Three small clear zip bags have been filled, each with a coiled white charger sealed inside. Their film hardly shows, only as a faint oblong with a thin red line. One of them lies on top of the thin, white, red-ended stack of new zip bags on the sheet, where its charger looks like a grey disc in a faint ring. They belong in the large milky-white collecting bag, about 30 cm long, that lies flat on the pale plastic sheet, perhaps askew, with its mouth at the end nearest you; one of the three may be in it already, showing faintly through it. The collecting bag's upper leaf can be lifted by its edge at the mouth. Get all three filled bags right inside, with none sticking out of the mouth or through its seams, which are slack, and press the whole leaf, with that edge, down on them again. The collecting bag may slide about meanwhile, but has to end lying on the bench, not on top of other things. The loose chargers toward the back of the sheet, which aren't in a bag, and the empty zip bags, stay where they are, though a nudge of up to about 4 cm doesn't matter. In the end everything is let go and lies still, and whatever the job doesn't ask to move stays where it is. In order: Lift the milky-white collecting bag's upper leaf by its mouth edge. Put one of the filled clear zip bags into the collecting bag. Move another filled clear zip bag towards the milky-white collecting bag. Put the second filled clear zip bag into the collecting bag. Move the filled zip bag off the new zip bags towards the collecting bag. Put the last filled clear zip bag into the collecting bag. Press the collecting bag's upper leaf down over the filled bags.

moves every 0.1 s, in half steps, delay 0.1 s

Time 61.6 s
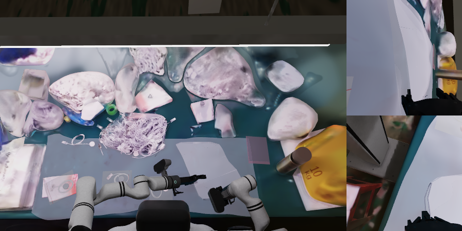C564 R553818294485599500464494593000e584745246 L532806315579558519556418515064e418740287

R500494502516500507500
R502494500518500506500
R500492502522502508500
R502492502524502509500
R502494500524502509500
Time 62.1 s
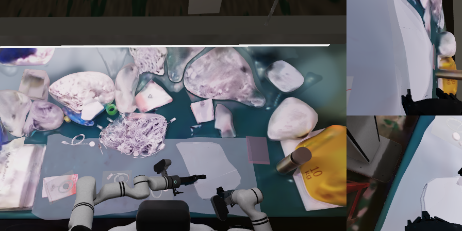C564 R552816296478596517464476590000e583744232 L532806315579558519556418515064e418740287

R502494498525502511500
R500494498525502511500
R501498496514504507500
R501502496503504503500
hold
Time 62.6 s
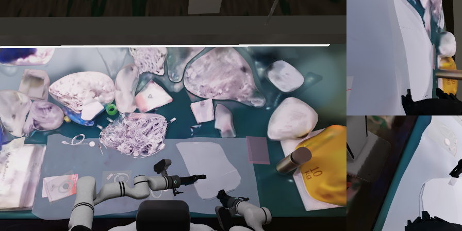C564 R552815296472590534467458584000e580740216 L532806315579558519556418515064e418740287

hold
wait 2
R500500500499488496500
R502500500500476492500
R504500499499468488500
R505502495498464488500
